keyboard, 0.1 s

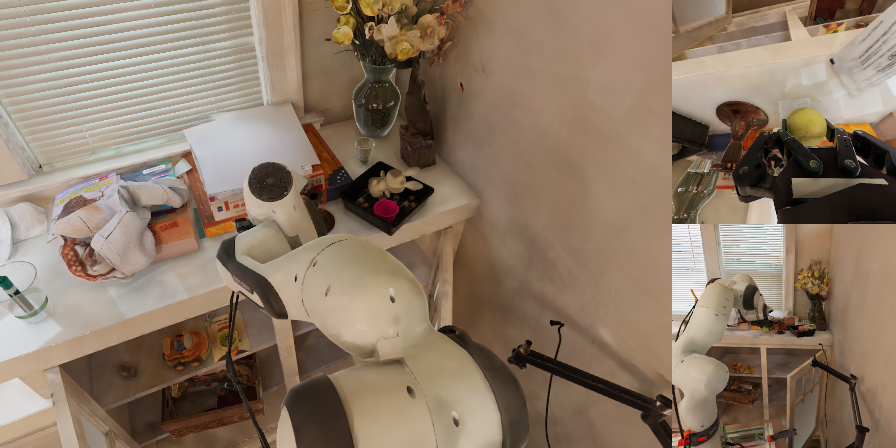R -151 721 672, -15 85 50, -96 0 -28, 62. Camera 749, 0 72 69, 100 0 0

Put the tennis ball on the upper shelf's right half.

> d2 r11 s3 x39
